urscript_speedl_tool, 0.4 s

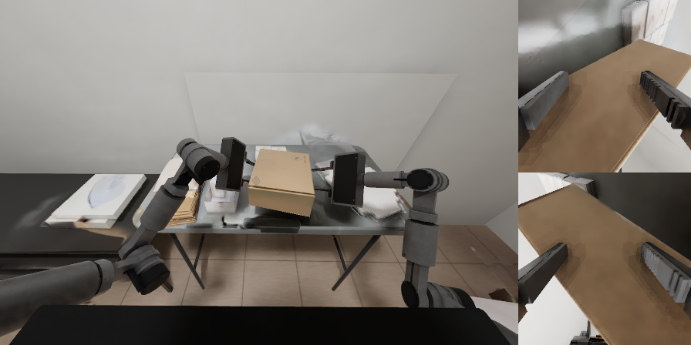R 205 443 487, -52 57 63, -11 69 -72, 63. L -28 440 519, 44 70 56, 11 -66 75, 63. Base. Head 0 40. Camera 590, 0 64 76, 100 0 0

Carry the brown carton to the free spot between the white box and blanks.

speedl(in_tool([0.046, 0.019, -0.015, 0.01, 0.02, 0.02]), a=5) # right
rq_move(84) # right
speedl(in_tool([-0.036, -0.013, 0.036, 0.00, -0.01, 0.02]), a=5) # left
rq_move(83) # left
set_base([0.000, 0.000, 0.000])
set_head([0.00, 0.00])
